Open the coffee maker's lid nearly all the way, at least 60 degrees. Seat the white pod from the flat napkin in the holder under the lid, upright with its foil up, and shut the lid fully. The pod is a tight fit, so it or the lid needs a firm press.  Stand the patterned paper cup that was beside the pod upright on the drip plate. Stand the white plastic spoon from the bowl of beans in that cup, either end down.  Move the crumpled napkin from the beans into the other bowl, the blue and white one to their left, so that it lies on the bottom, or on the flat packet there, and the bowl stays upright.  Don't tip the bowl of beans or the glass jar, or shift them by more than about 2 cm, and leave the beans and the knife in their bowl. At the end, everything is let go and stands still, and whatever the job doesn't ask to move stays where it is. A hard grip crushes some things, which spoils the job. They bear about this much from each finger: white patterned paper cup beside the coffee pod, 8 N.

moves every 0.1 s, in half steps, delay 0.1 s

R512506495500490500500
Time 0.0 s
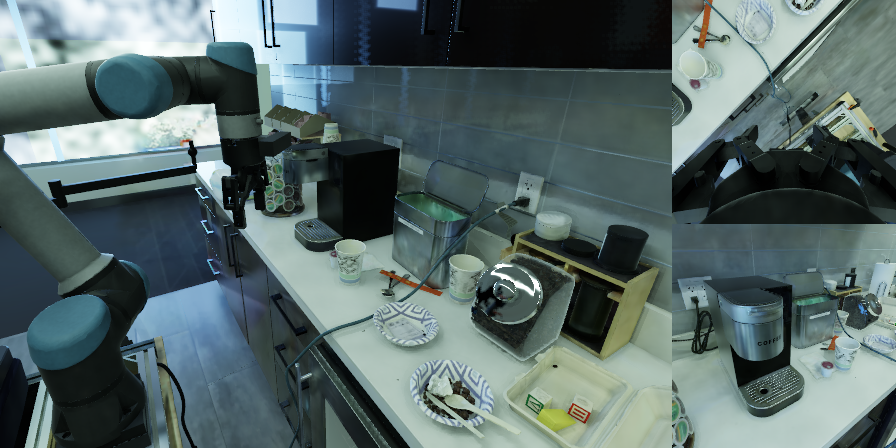C523 R459570416501600501479501402085

R525512491500482500500
R557528478503460499500
R584542465504440497500
R613558453505420498500
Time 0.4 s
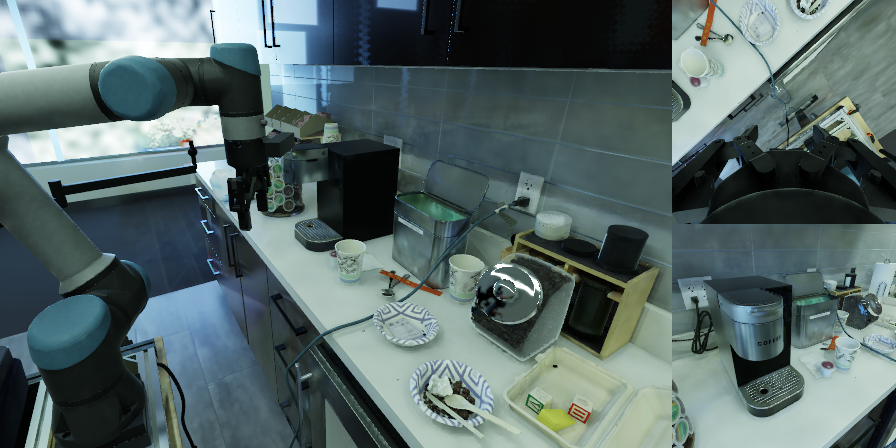C523 R462571415502600501487501401085

R631570444505406498500
R644576440505396498500
R650582436506390497500
R653582436506388497500
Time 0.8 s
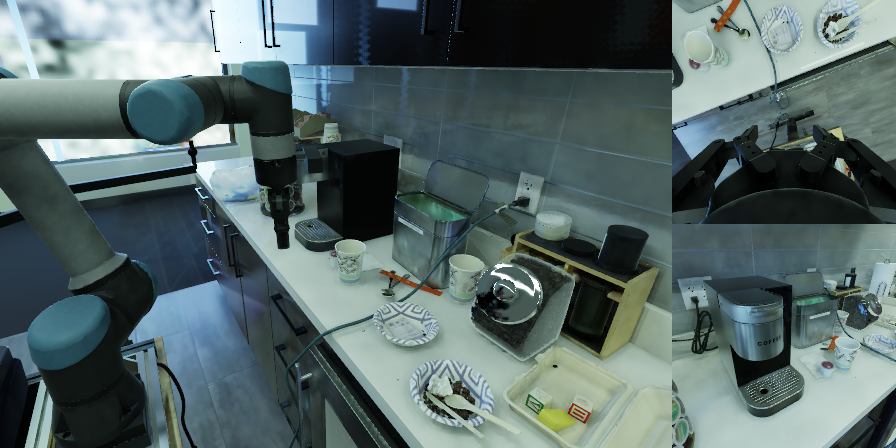C523 R477578409502600504524503403085

R654582434506388497500
R655582432506386497500
R657582433506386497500
R657582433506386497500
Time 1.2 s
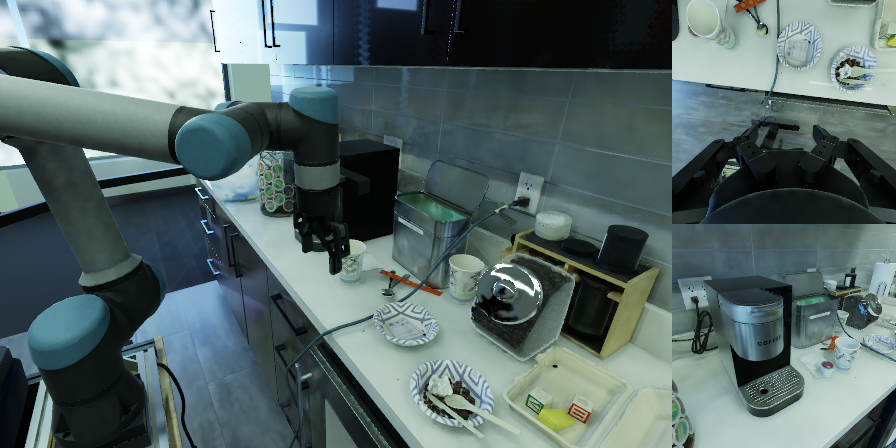C523 R496587401501600507565505425085

R657582433506386497500
R657582433506386497500
R657582433506388497500
R657582433506388497500
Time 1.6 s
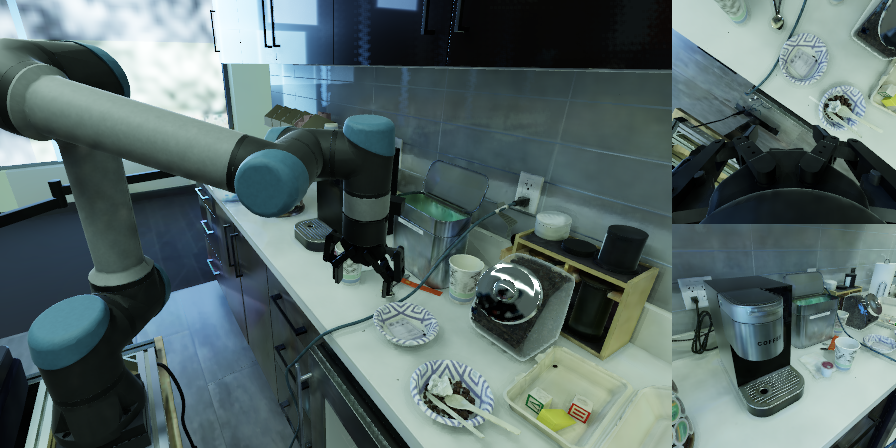C523 R512595394499600509591505458085

R657582433508386497500
R657582433508386497500
R657582433508386497500
R650580436506390497500
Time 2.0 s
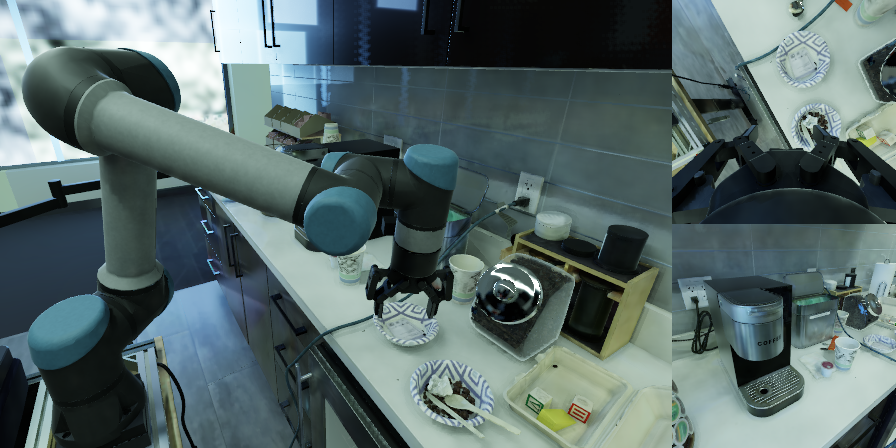C523 R534606386495599511599504511085

R645578438506394497500
R628570445505408498500
R611564452505418498500
R586550461504436500500
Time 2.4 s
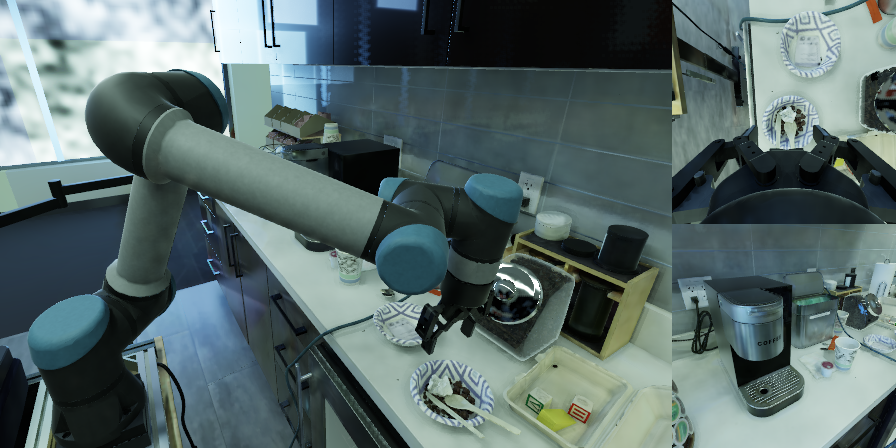C523 R552614378492599510585501552085

R565540471503452499500
R540528480502468501500
R523518487502482501500
R511512492502490501500
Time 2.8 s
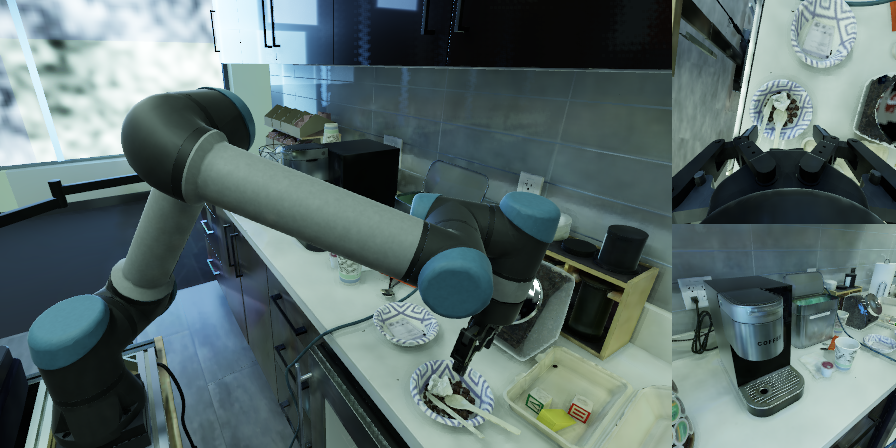C523 R560619375491599510572500569085

R505508496
R502506496
R499506497
R498506499
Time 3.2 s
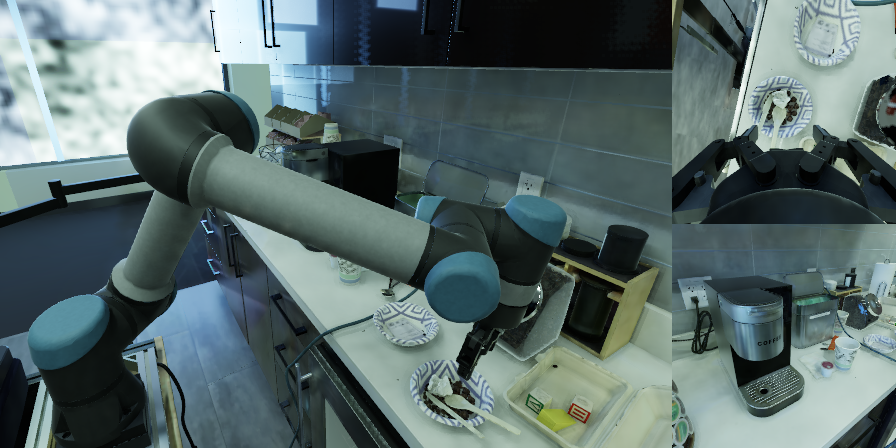C523 R562620374490599510569500572085

R498504499
hold
hold
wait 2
R487512511495500497473
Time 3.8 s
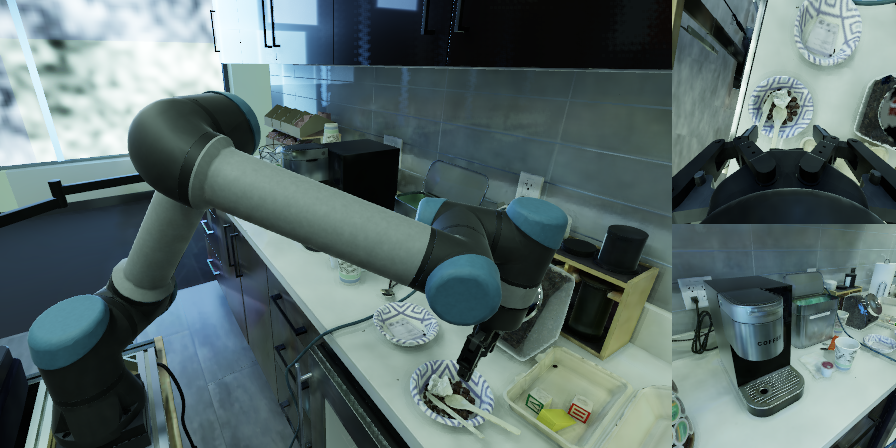C523 R562620374490599510569500572085

R475526518492500494473
R455546535487498486473
R437560548482498482490
R439566547482496482481
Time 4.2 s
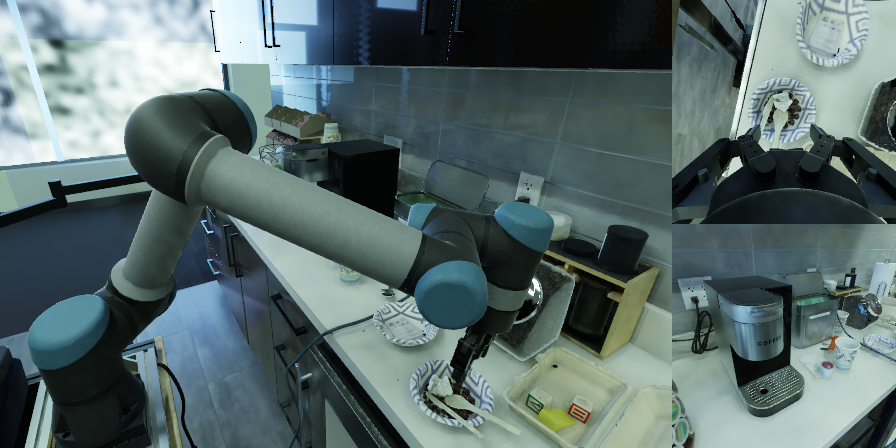C523 R559624375492599507569500572069

R446568544486498484495
R461566532490498488500
R475564521493498492500
R486558513497498494500
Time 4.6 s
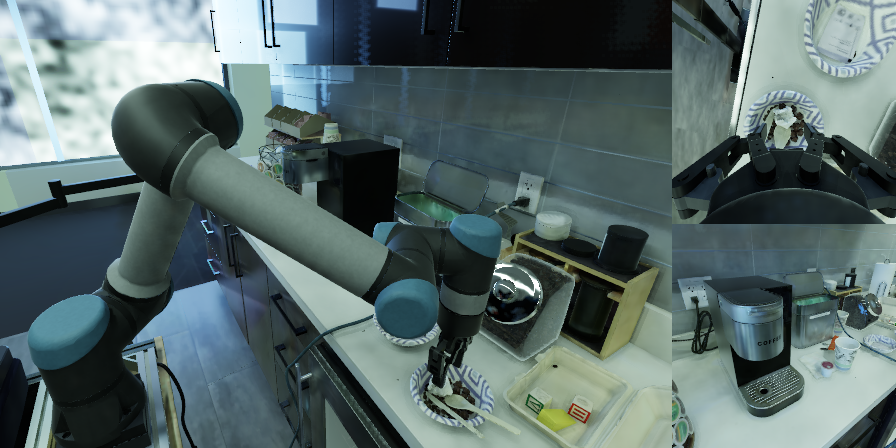C523 R552633380498600502569500573058

R494556508
R497542505
R498528504
R498516504498500499477
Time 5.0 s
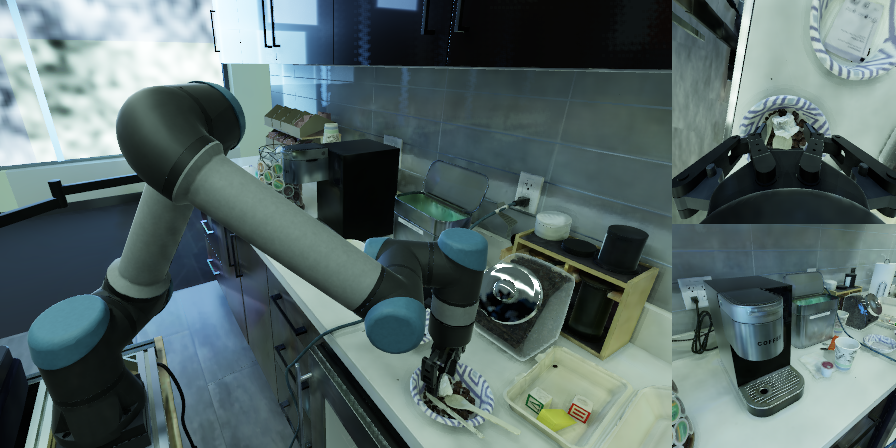C523 R551640381500600501568500573057

R498506504498500499477
R500502504498500499477
hold
R501498503500500500485
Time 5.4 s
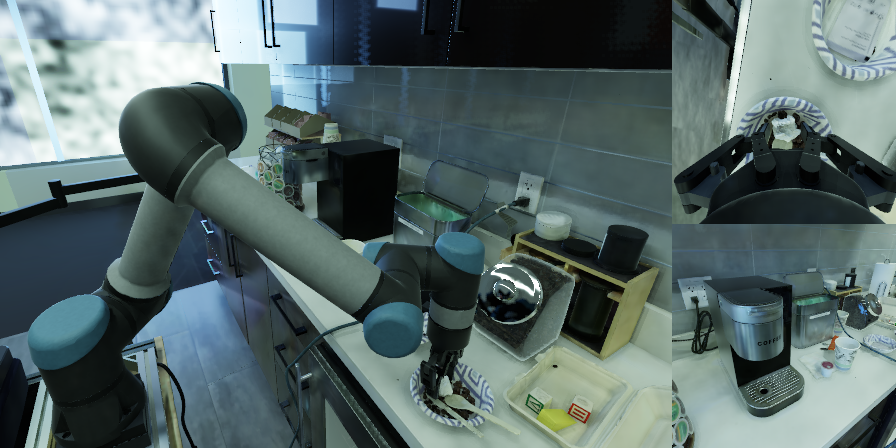C523 R551641382500600500568500573043

hold
hold
hold
hold
hold
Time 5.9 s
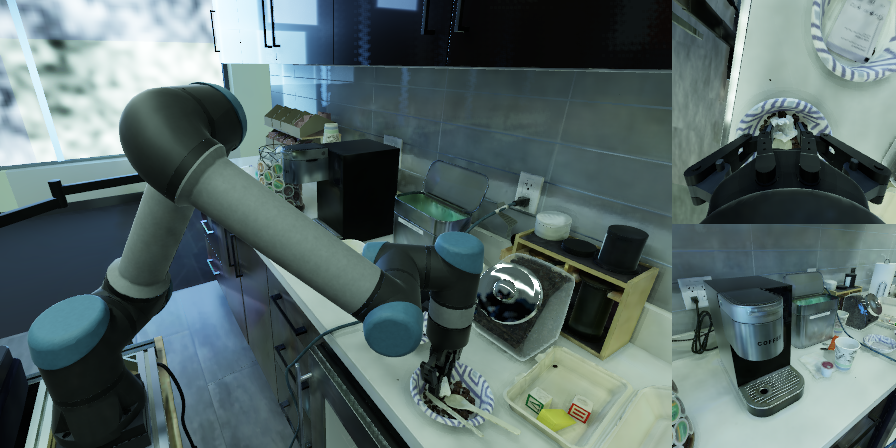C523 R551641382500600500568500573034

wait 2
R501478498
R501458498
R498424508
R497396519502504501500
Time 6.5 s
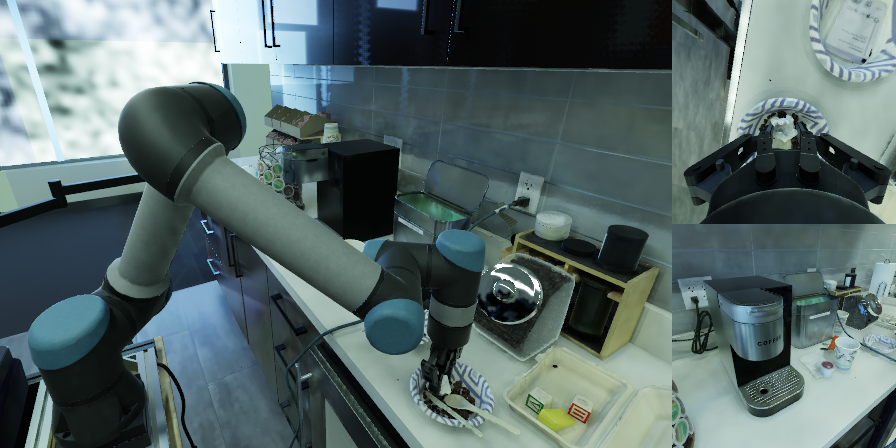C523 R551640382500600500568500573034

R492406568503510504500
R486424614506518505500
R480450654508524506500
R477472682510528507500
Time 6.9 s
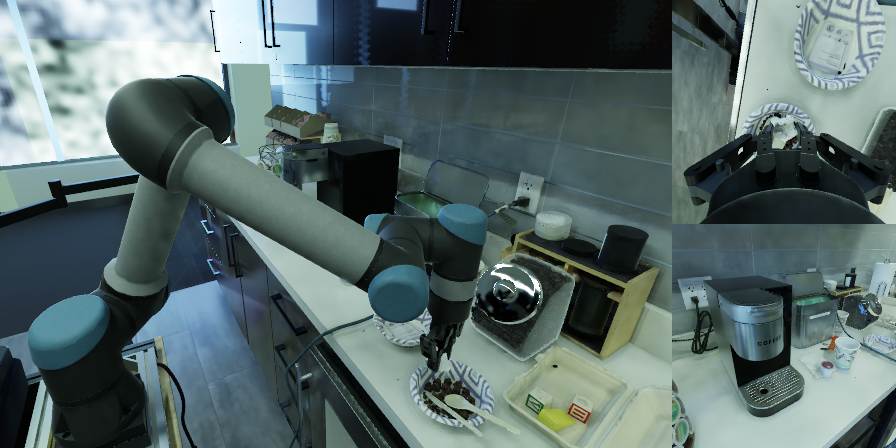C523 R550630389498600502571500571034

R477484678510528507500
R478492667510526507500
R482496633508520506500
R484500604506516505500
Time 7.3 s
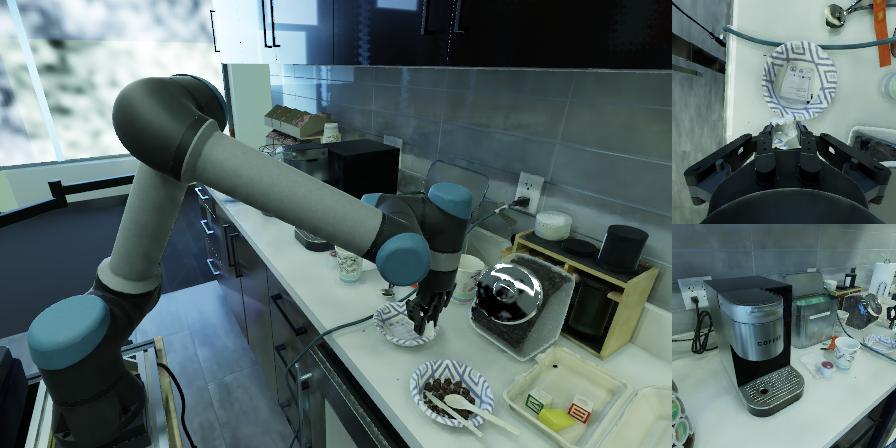C523 R548627409495600506578500562034

R489502569504510505500
R494502542503506504500
R495502522
R498502512
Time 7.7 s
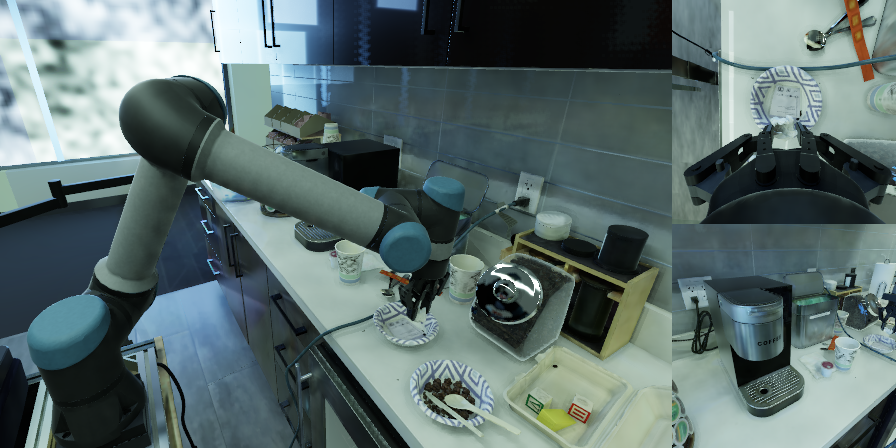C523 R546627419494599508582500558034

R499502506
R498502504
hold
hold
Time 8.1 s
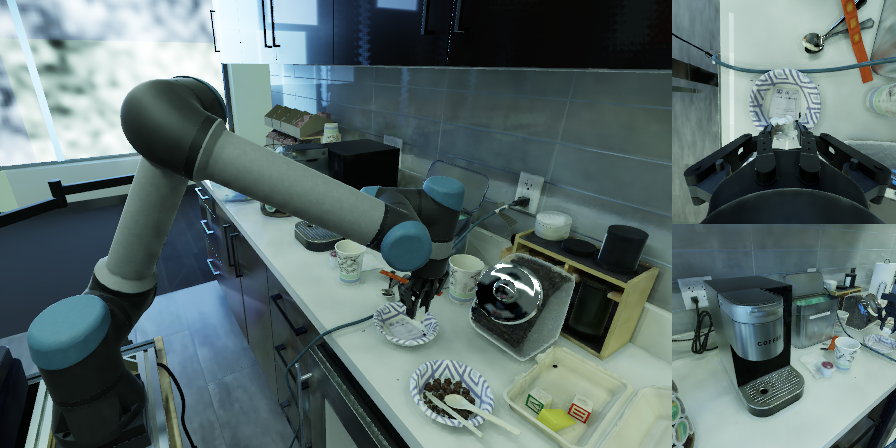C523 R546627420493599509582501557034

R492512511
R484522521
R475540534
R469554542
R472562537
R478568529
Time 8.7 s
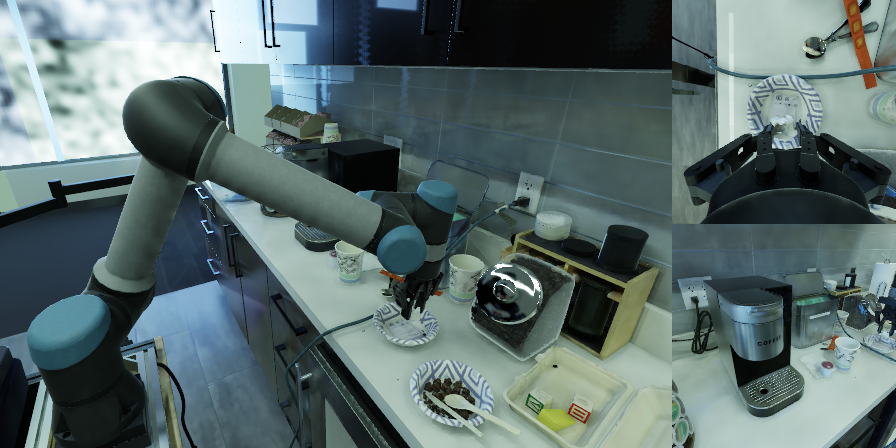C523 R544630423493599509582501557034

R485564517
R491560509
R494544503
R497528501
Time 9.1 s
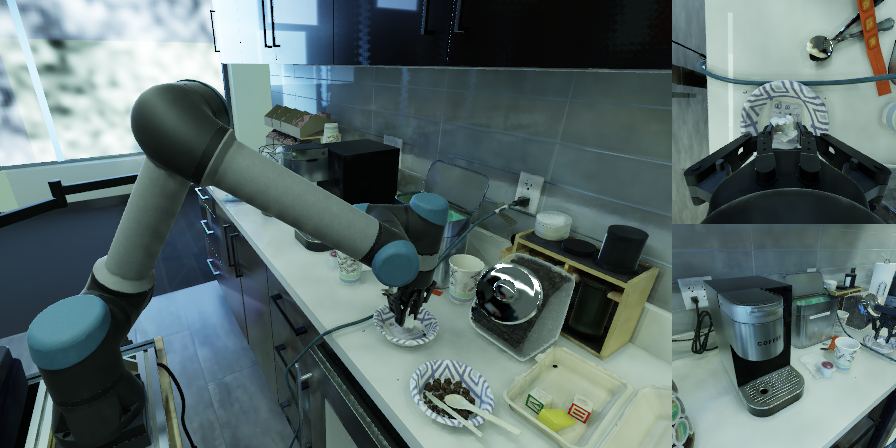C523 R542638426493599509582501557034

R498516499
R498508499
R498506499
R498504499
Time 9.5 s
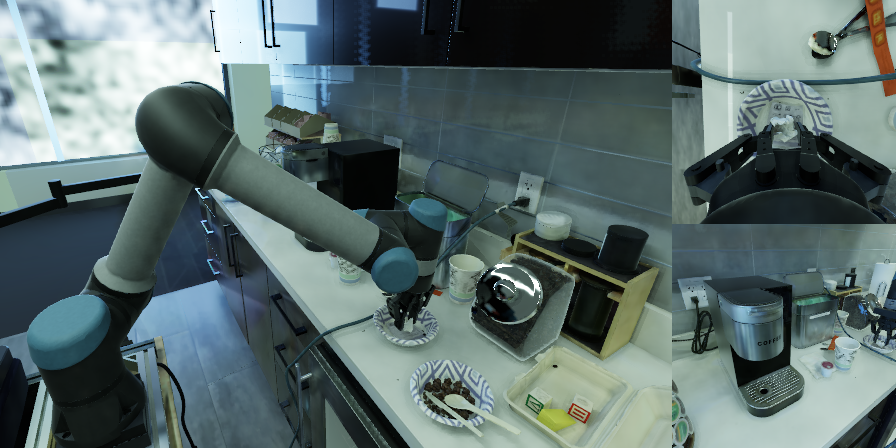C523 R542641427493599509582501557034

hold
hold
R500500500500500500517
R500500500500500500517
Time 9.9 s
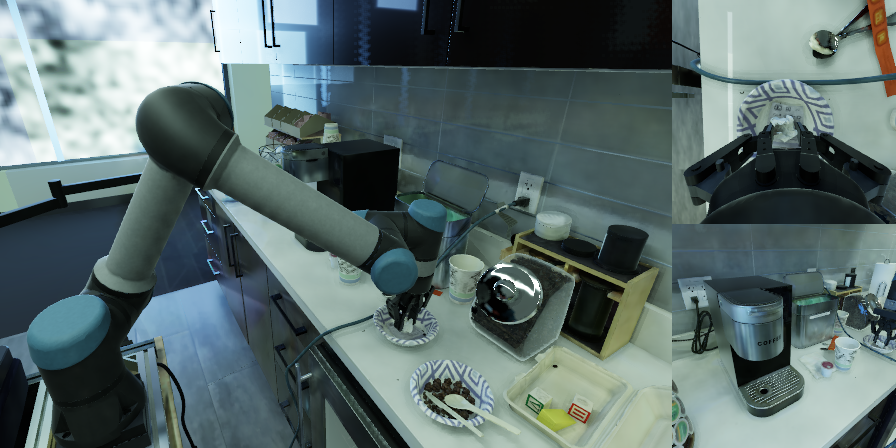C523 R541641427493599509582501557034

R500498500500500500517
R500498500500500500517
R500498500500500500510
hold
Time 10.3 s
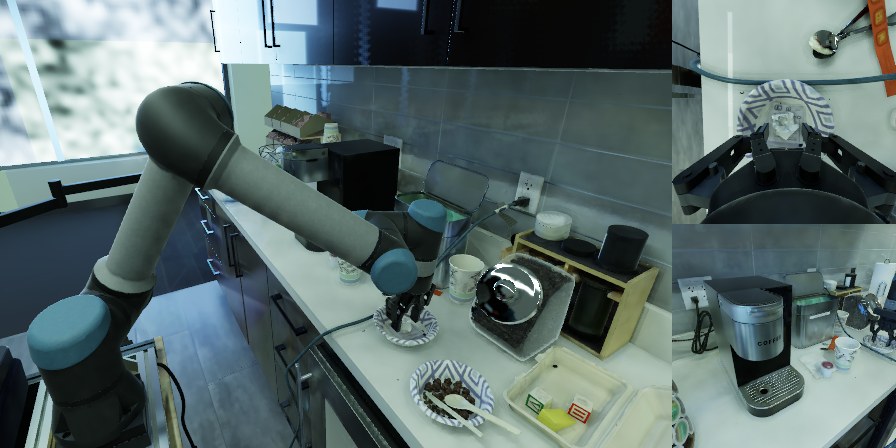C523 R541641427493599509582501557051

hold
R500478500
R500458500
R502422496
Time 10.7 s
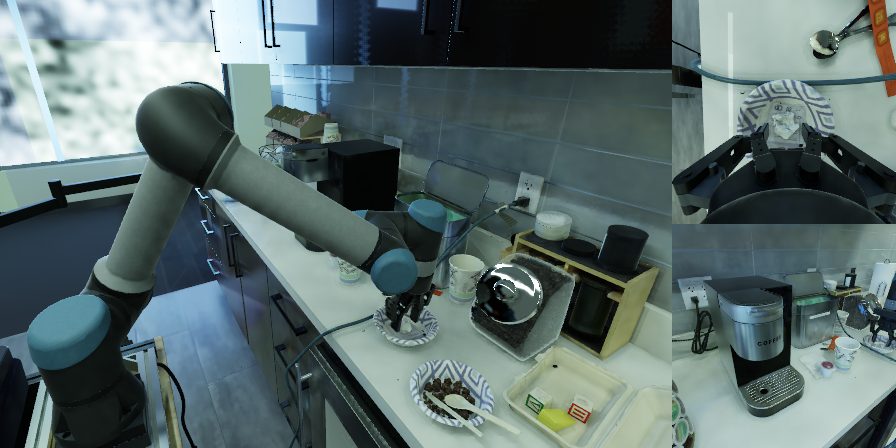C523 R541641427493599509582501557052

R505390494
R520384461506500501488
R533388427509500505488
R552414383516500508488
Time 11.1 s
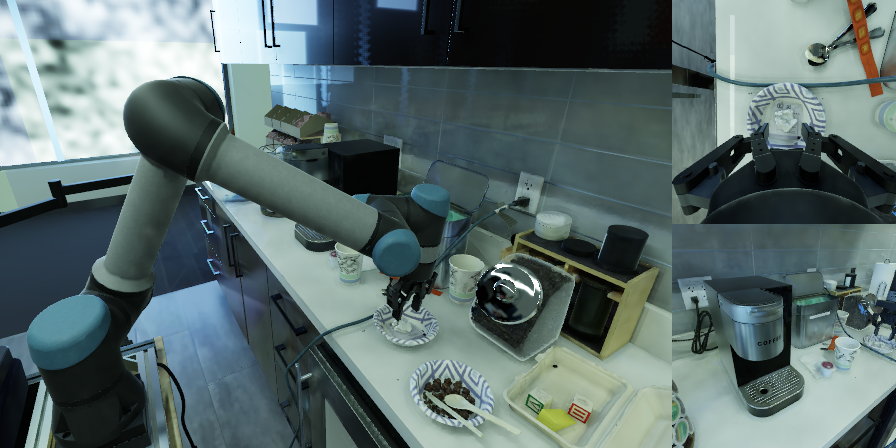C523 R542631425492599509582501558052

R565438349520500513490
R575458325524500515494
R580474312526500516500
R582484304527500517500
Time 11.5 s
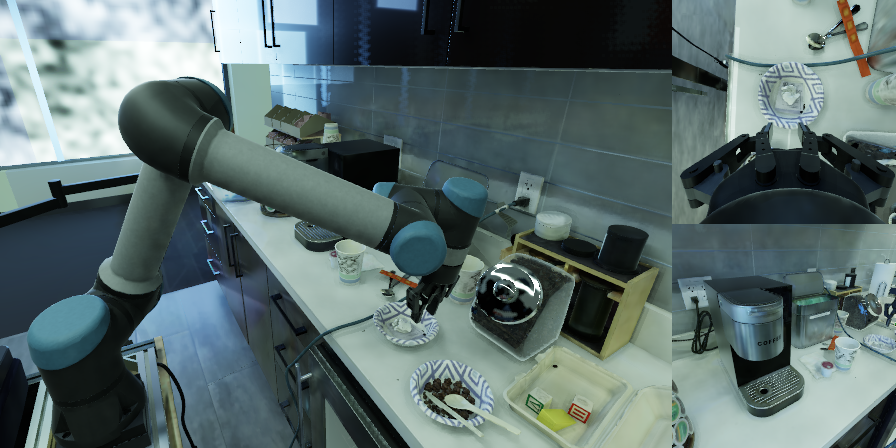C523 R549623409487598517582501558040

R584490300527502517500
R582492299527502517500
R583492297527502518500
R581494301527500518500
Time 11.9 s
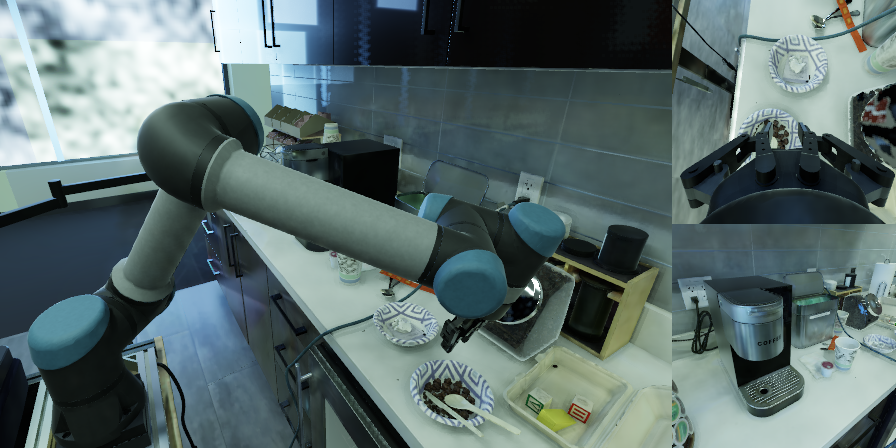C523 R557621389481595526582500558040

R579494305527500518500
R571494325523500516500
R562496343522500514500
R547498376517500511500
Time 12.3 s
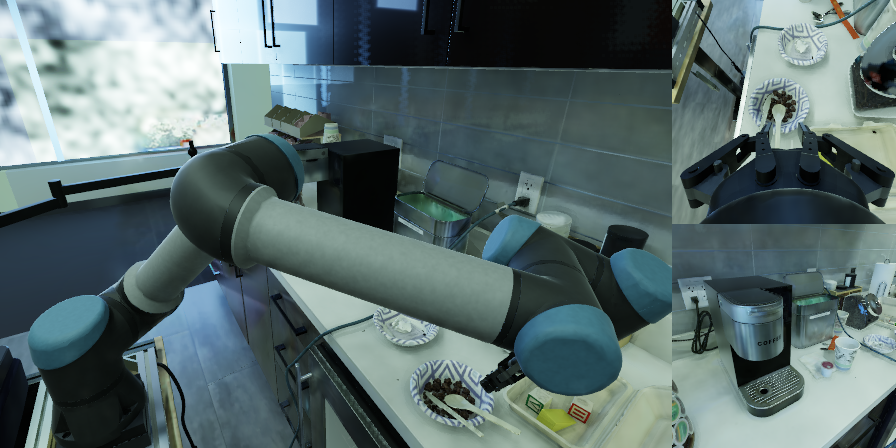C523 R567620366474589536582501558040

R537498402513500509500
R523500435509500505500
R514500460
R508502477
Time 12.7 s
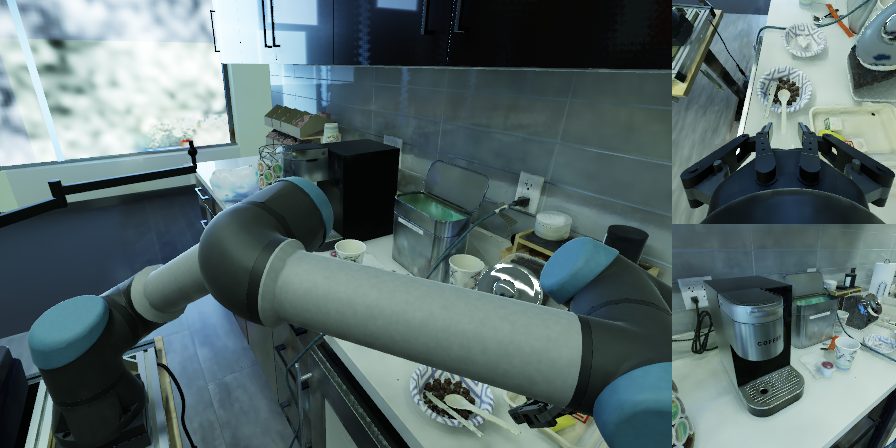C523 R573620351469585543582500558040

R505502487
R502502492
R501502494
R500500496
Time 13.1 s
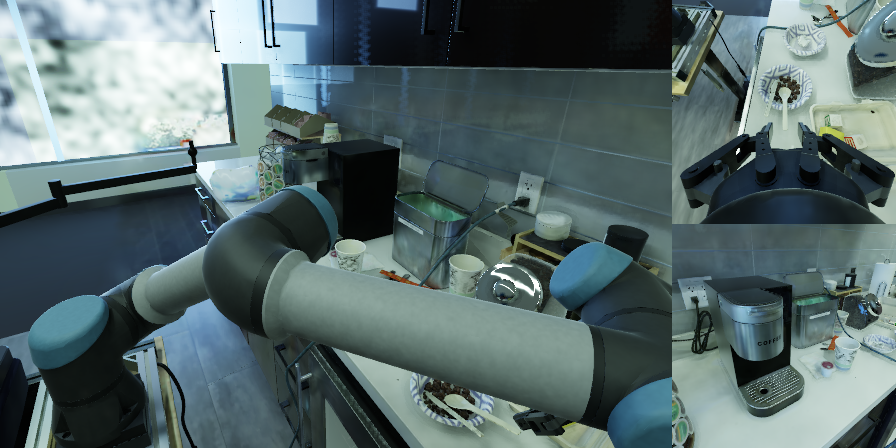C523 R574620349469585543582500558040

hold
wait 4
R497516505
R494532511
R491552518
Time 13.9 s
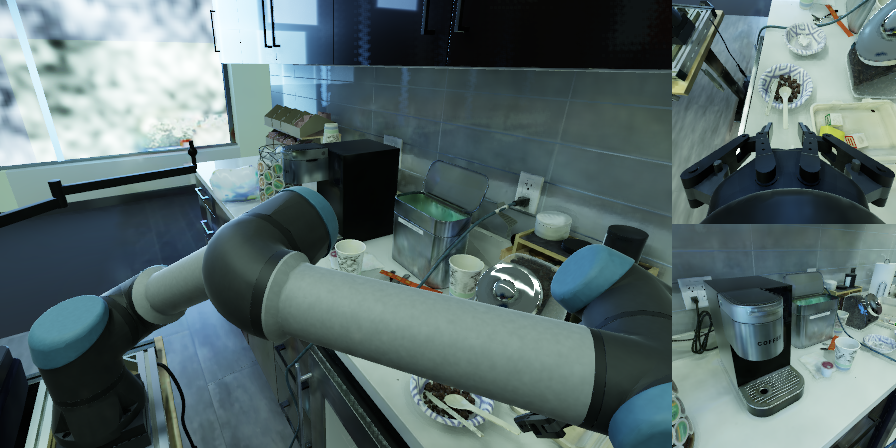C523 R574620349469585544582500558040

R486564522
R487560525
R487554525
R488544523
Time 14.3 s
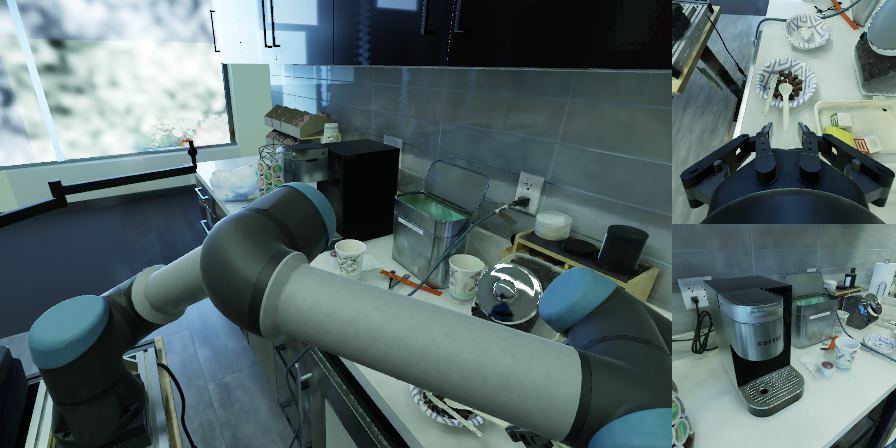C523 R573629350469584544582500558040

R489538521
R492524516
R494512511
R498502508498500499460
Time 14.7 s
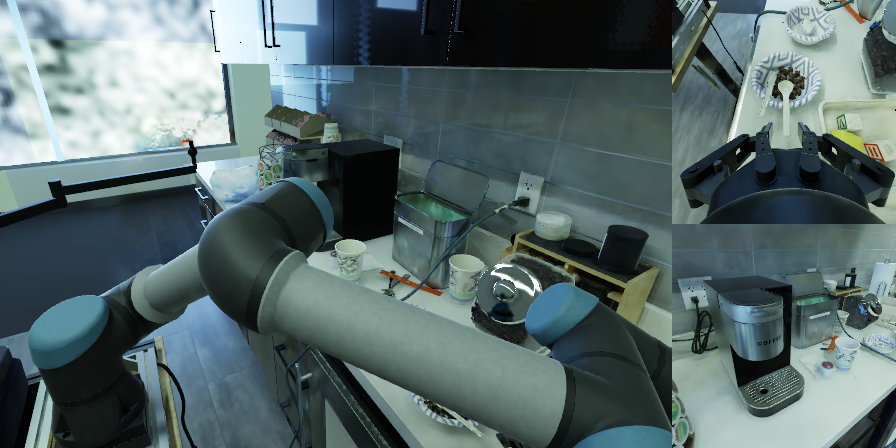C523 R571634352469584544582500558040

R499496506498500499460
R500492504498500499460
R501492503
R502494501500500500468
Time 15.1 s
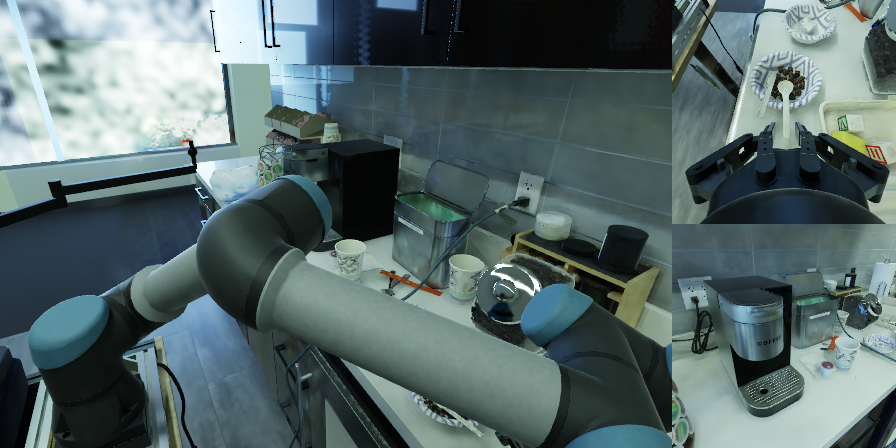C523 R571635353469585543582500557024

R500496500500500500482
R501498498500500500489
R501500498500500500489
R503480495500500500489
R507460490
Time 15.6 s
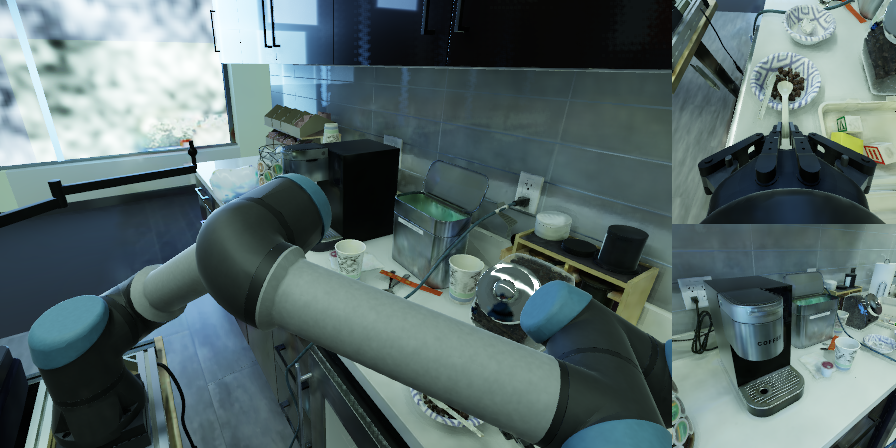C523 R571634353469585543582500558010

R505428496
R502404501496502498490
R481394540489504494490
R462388577482506491490
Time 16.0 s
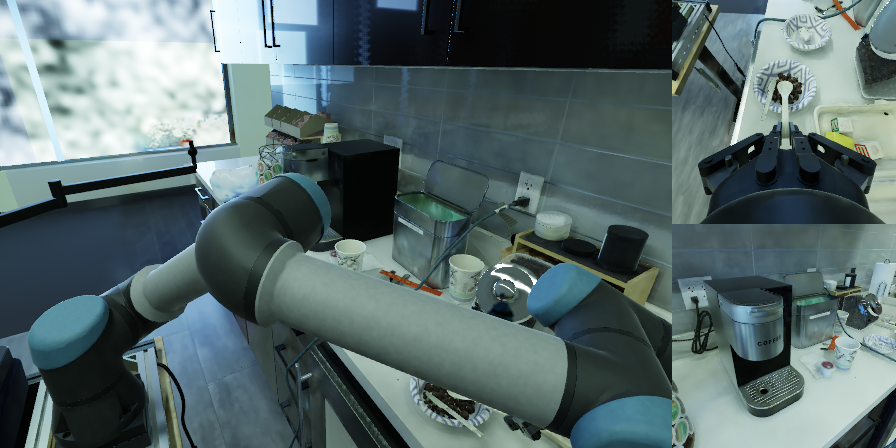C523 R572627353470585543582500557010

R442390616475508487490
R428392643470508484490
R419394659468510483490
R414396665466510482490
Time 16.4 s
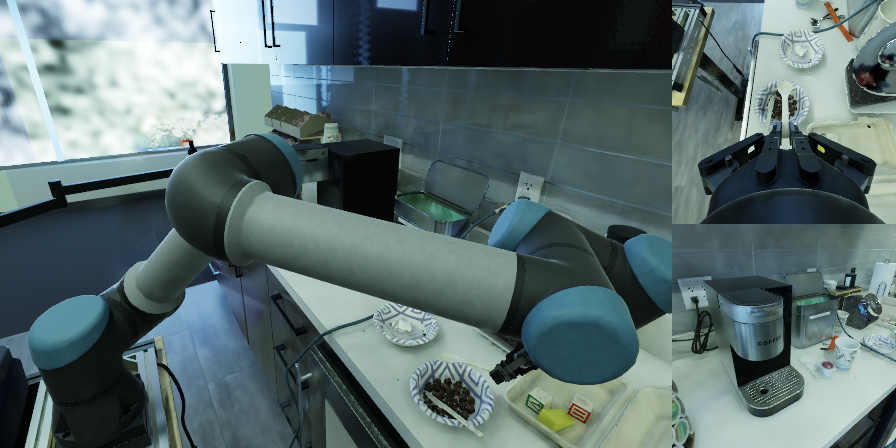C523 R566613365475590535584502555010

R412398668466510482490
R411398670466510482490
R410400672465510481490
R410402672465510481490
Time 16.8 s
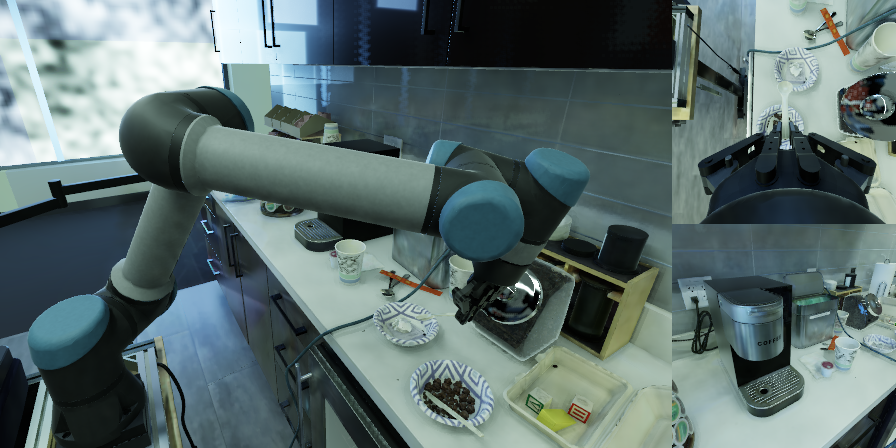C523 R556600385483596523586503551010

R409410674465510481490
R407416677465510481490
R406428681463510481490
R406438685464510479490
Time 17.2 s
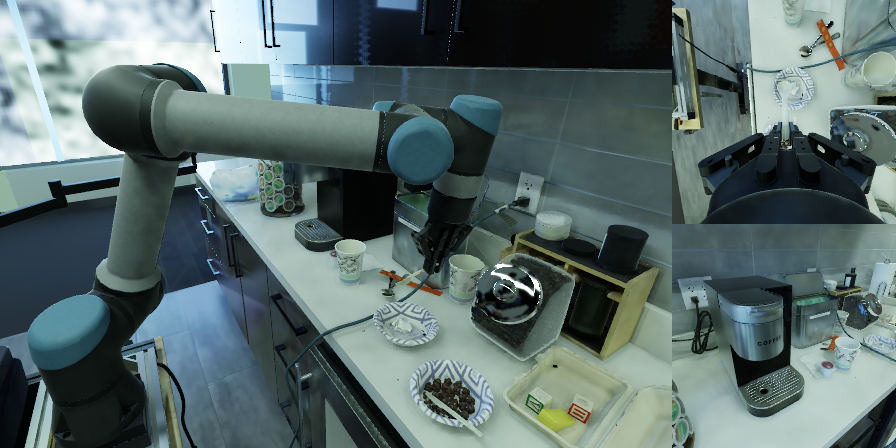C523 R545588407491599508588504547010

R405450687462512478490
R404462689462512478490
R403474691459512479490
R402484692459512479490
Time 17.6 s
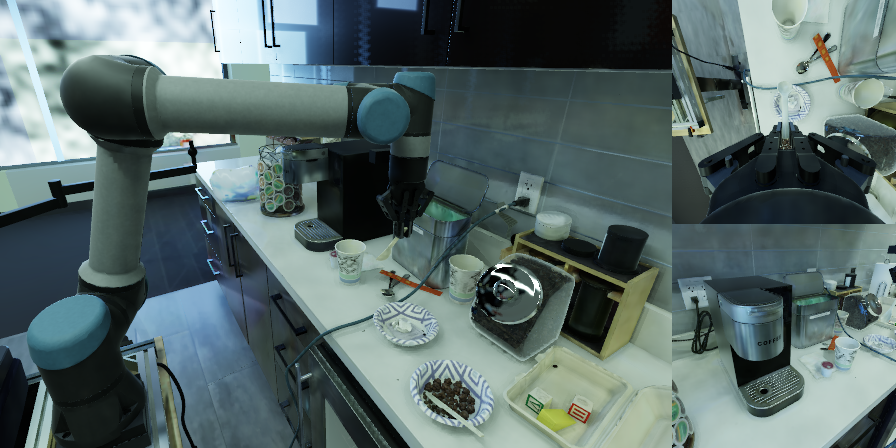C523 R536581426499600494590504543010

R404492689459512479490
R405498687461512480490
R417502669465510481490
R425506653468508483490
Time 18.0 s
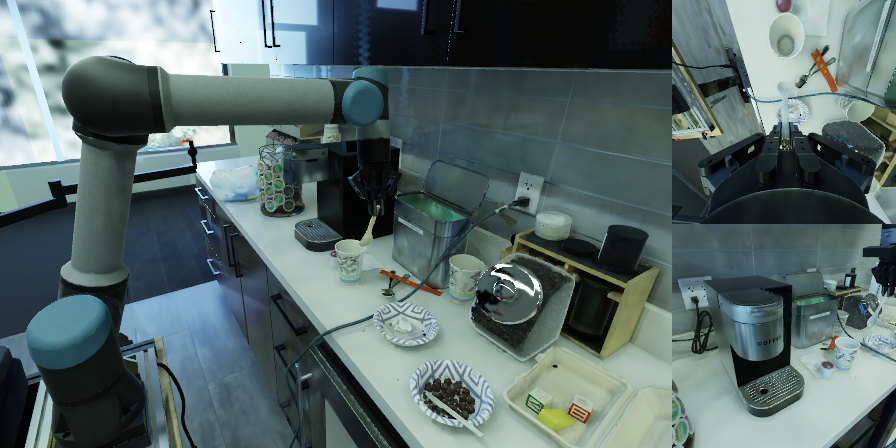C523 R523579452508597475593502537010

R442506621475506487490
R455508594480504490490
R470508561488504494490
R483510536491502495490
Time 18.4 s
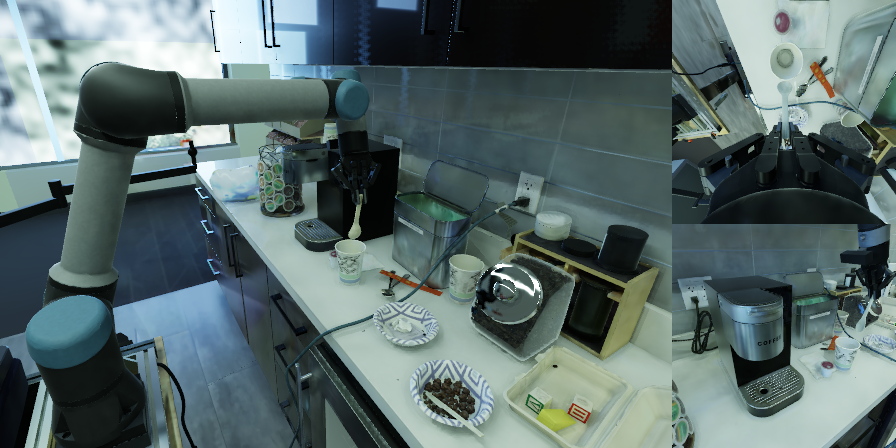C523 R515578468513593465594500534010

R492510520
R497510510
R500510504
R501510503
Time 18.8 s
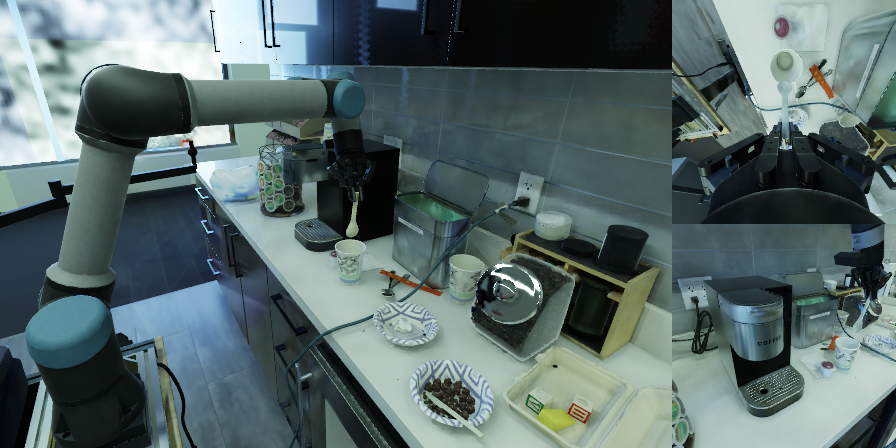C523 R513578471514591462594499534010

R502510501
R502508501
R502504501
hold
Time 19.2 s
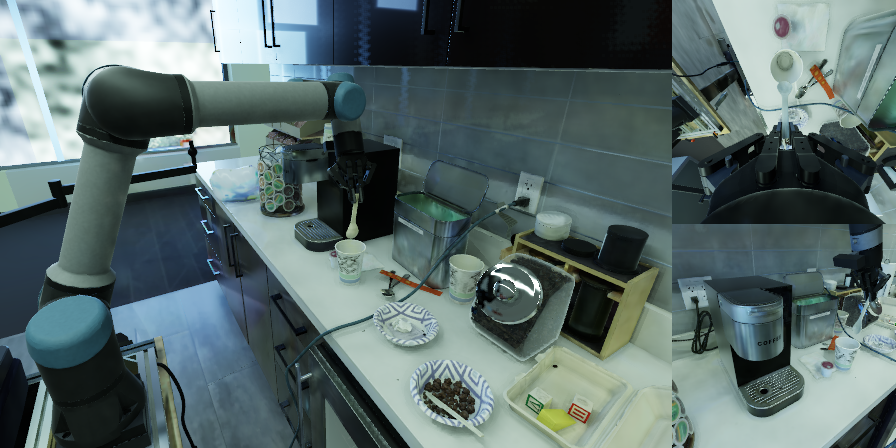C523 R513579471514591462594500534010

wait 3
R497512510
R495528522
R495556531
R493582535
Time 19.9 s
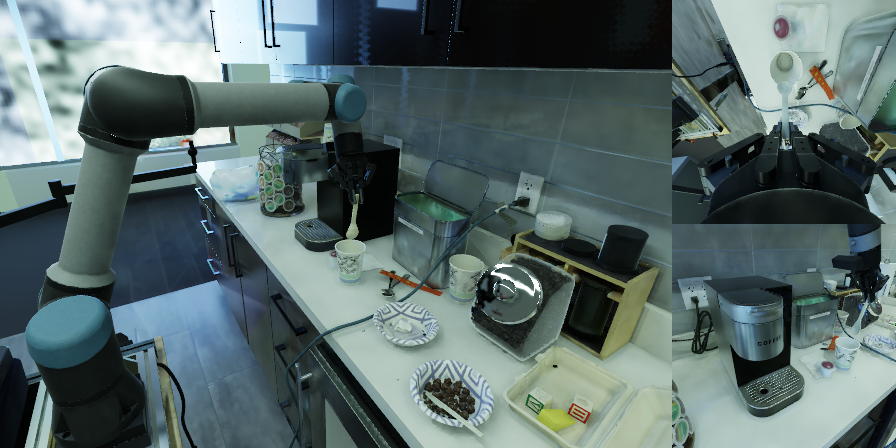C523 R513581472514591462594500534010

R494610529
R494628520
R495632513
R496630507
